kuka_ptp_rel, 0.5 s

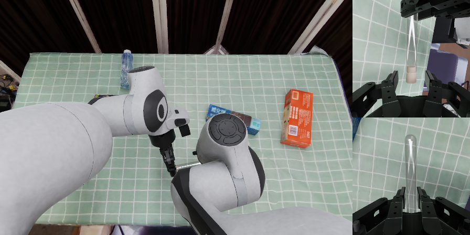R joints -2 -6 25 -157 5 152 49, 365 -100 118, 0 0 -100, -97 -25 0, 19. L joints -22 15 0 -130 -29 113 25, 345 7 116, -58 -25 -78, -75 -21 62, 46. Camera 229 -13 834, 37 2 -93, 6 -100 0

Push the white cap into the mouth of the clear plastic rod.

R: PTP_REL {A1 -1.29, A2 5.69, A3 0.18, A4 0.43, A5 -5.18, A6 4.82, A7 3.54}
R: GRIP(0.0)
L: PTP_REL {A1 3.16, A2 -6.04, A3 1.24, A4 -4.68, A5 2.80, A6 -2.44, A7 1.87}
L: GRIP(46.6)
